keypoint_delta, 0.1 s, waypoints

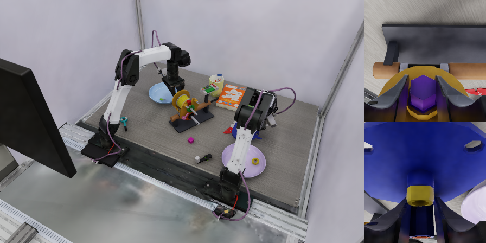R 289 941 931, -18 95 26, 21 30 -93, 23. L -28 874 1117, 0 100 0, 83 0 55, 24. Camera 1006, 0 69 73, 100 0 0

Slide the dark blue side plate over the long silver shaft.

R465495480516481534519475586 L500500500480500486520500513
